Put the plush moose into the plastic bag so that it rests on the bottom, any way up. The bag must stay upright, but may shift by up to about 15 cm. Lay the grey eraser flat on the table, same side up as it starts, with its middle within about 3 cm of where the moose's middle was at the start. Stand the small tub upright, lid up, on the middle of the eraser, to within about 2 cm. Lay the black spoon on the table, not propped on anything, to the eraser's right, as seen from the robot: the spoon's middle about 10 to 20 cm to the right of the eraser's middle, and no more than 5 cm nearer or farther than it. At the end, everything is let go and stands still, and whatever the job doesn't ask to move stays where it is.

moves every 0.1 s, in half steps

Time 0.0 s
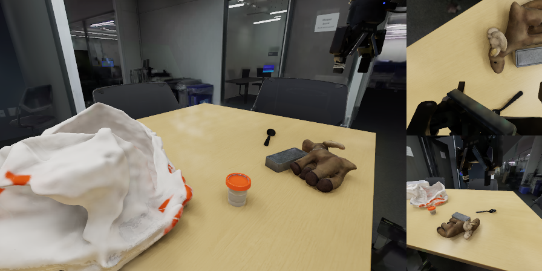C521 R596514383499600501406499466088e619424267

R495516503500498500471
R491532505500496500471
R477576512500490500474
R464614518500484500483
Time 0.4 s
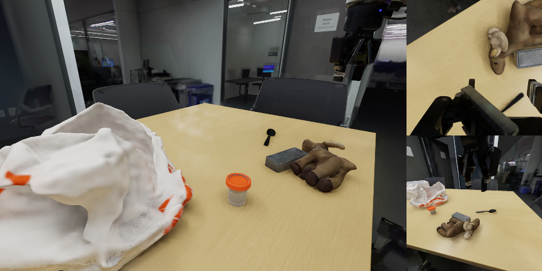C521 R595519384499600501407500464062e618424269

R455648521500478500493
R449666524497476499500
R451652523498478501500
R456632523498480501500
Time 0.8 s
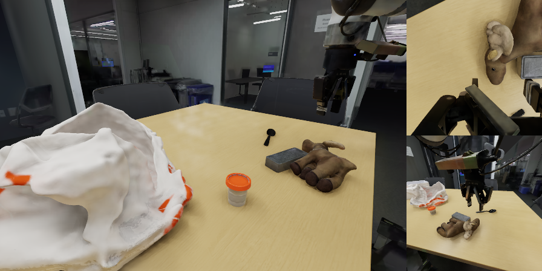C521 R589543386501600500411501455059e614424281

R466594522501484502500
R473564518501488502500
R481532512502492504500
R486510507502494504500
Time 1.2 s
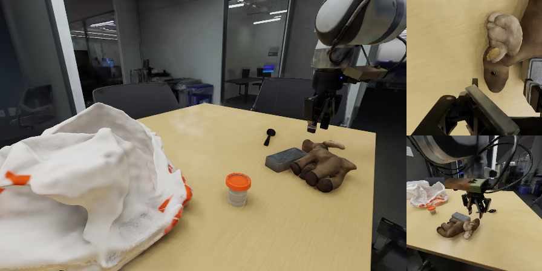C521 R586554388502600499413501450059e610425290

R489498506
R489494506
R489494506
R489494506
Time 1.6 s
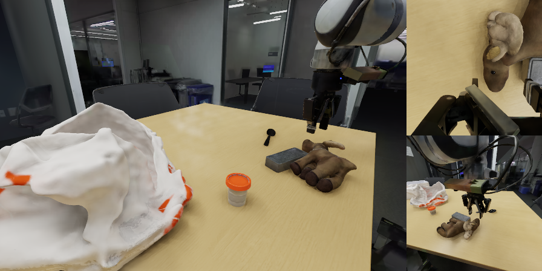C521 R586554388501600499414501450059e610425290

R491496505
R495496503
R496496502
hold
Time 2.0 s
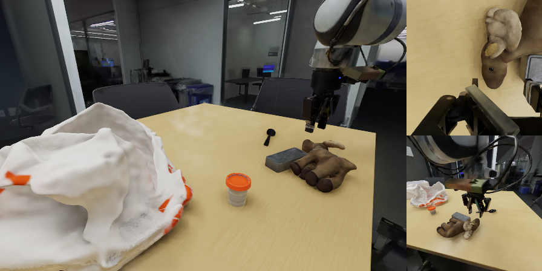C521 R585553389500600500414500449059e610425290

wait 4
R501516497
R501530497
R501562497
R503592496
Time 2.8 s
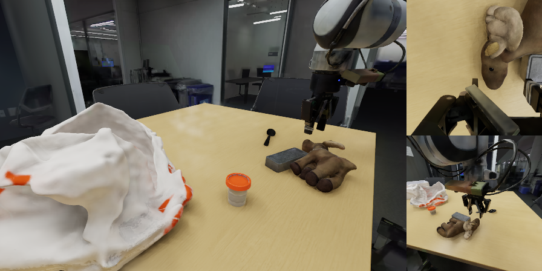C521 R585556389500600501414500449059e609426292

R503596496
R504590498
R503570501
R501552502
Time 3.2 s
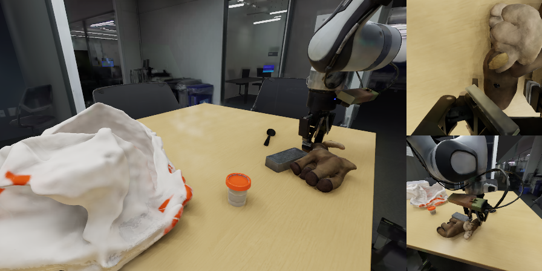C521 R585568388500600500414500449059e606428299

R500534500
R500520500
R502512499
R502508499
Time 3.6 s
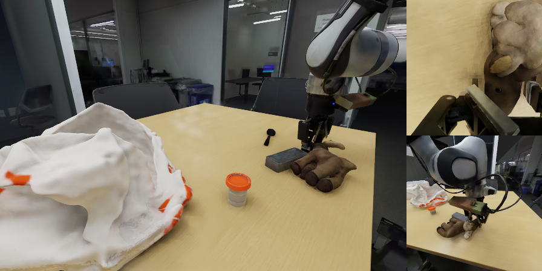C521 R585570389500600500414500449059e605429301

R502508499500500500460
R502510499500500500460
R502508499500500500460
R501506497500500500460
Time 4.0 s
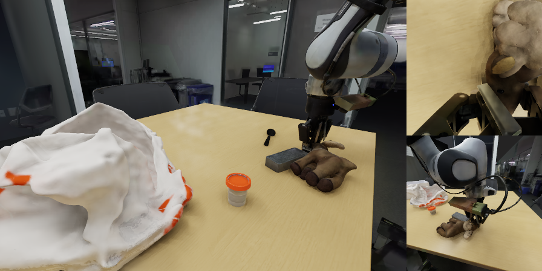C521 R585571389500600500414500449033e605429302

R501504497500500500462
R501502497500500500471
R501500497500500500472
R501500497500500500472
R501484497500500500472
R501468497
R502426499
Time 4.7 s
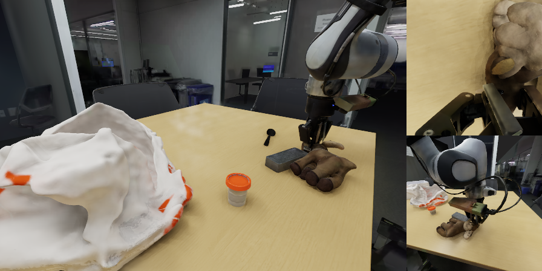C521 R585571389500600501414500449028e605429301

R501386497
R491358491
R482346487496502497490
R442366471498506496490
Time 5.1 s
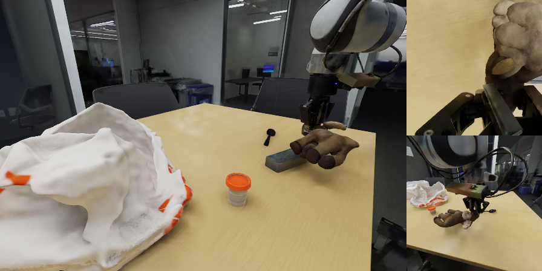C521 R582554389497600501414498448028e609426292

R409394459497510495490
R371420447496514493490
R351434442495516491490
R344440443495516491490
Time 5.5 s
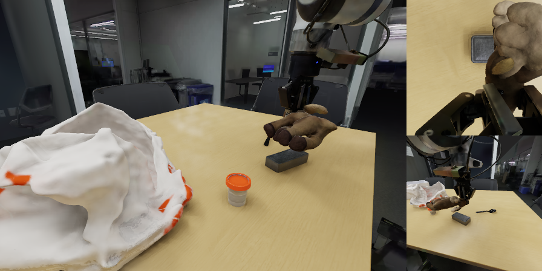C521 R560543382497600501412497452028e609424284

R345438448498518492490
R347436453498518492490
R346436456496520493490
R346440458496520493490
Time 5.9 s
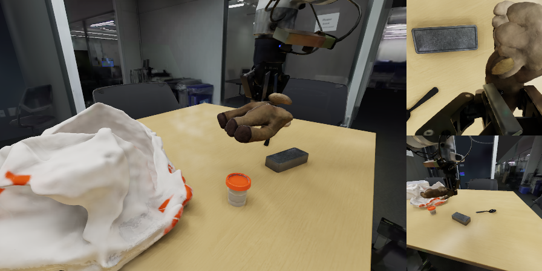C521 R535535372496600501409497458028e605425283

R342444460496520493490
R338446462495520491490
R337446463495520491490
R337446467497520490490
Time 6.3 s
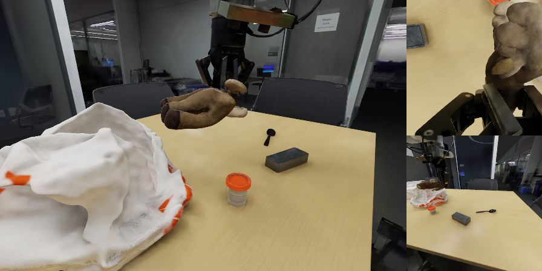C521 R509527363495600500407496465028e598426287

R336448470499520489490
R335448473499520489490
R333448474499520489490
R345452479499520489490
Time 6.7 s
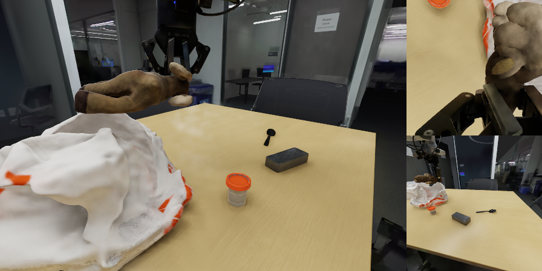C521 R483520355496600499404496471028e587431293

R357454484501520488490
R382466494502518490490
R402476499502516490490
R439496509502514490490
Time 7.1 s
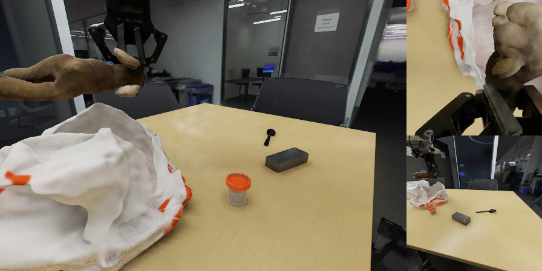C521 R464516350496600498403496476028e576437299

R465510516503512489490
R488510520503510489490
R501502520504508491490
R508492516504508491490
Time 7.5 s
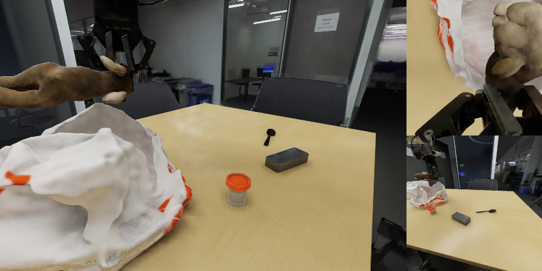C521 R460519350496600498403496477028e571441301

R512486514504506491490
R512486514504506491490
R514488513504506491490
R510492511505506493490
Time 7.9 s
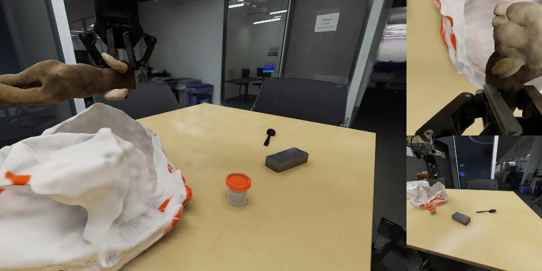C521 R461517351498600499402498479028e571441302

R505496506503504494490
hold
hold
hold
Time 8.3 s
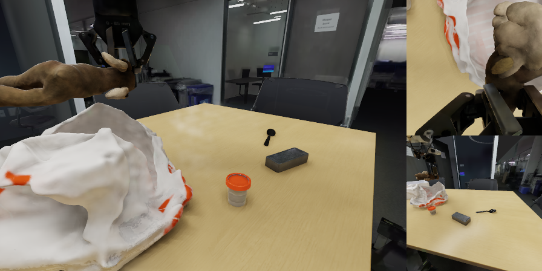C521 R461517352501600500402501480028e570442302

hold
hold
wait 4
R504516498
R504532500
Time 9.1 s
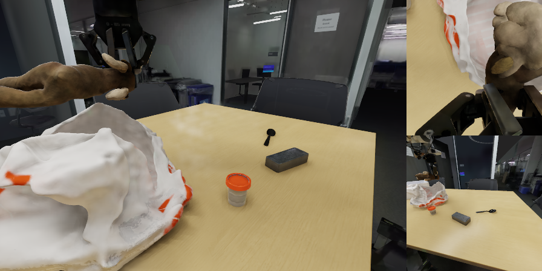C521 R461517352501600500402501480028e570442302

R504572500
R503606501499498503490
R499632503
R499642503
